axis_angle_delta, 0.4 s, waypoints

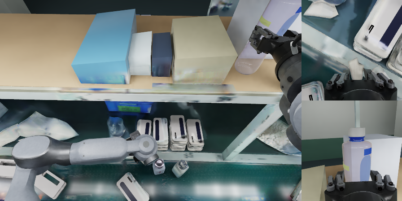R 570 -344 667, 96 -23 -18, -23 -97 0, 62. L 430 -7 19, 16 8 -98, 52 -85 1, 36. Camera 195 -60 869, 59 2 -81, 3 -100 0

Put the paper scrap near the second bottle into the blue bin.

right position: -4.7 1.1 2.1; rotation: -0.02 -0.01 1.00 7.2; gripper: 5.9
left position: -1.3 0.9 0.2; rotation: 0.07 0.00 -1.00 10.9; gripper: 3.2
